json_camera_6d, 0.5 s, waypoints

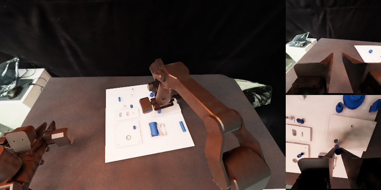R 79 60 557, -3 51 86, 95 -25 19, 12. L -343 109 435, -20 -57 80, 98 -16 13, 23. Camera 556, 1 -59 -81
{"right": {"position": [0.079, 0.060, 0.557], "rotation": [-0.314, -0.822, 0.476, 0.949, -0.254, 0.188], "gripper": 0.012}, "left": {"position": [-0.343, 0.109, 0.435], "rotation": [-0.055, -0.804, -0.592, 0.978, -0.162, 0.130], "gripper": 0.023}}

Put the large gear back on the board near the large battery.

{"right": {"position": [0.075, 0.056, 0.565], "rotation": [-0.314, -0.826, 0.467, 0.949, -0.256, 0.185], "gripper": 0.005}, "left": {"position": [-0.343, 0.109, 0.435], "rotation": [-0.054, -0.806, -0.590, 0.978, -0.161, 0.131], "gripper": 0.023}}
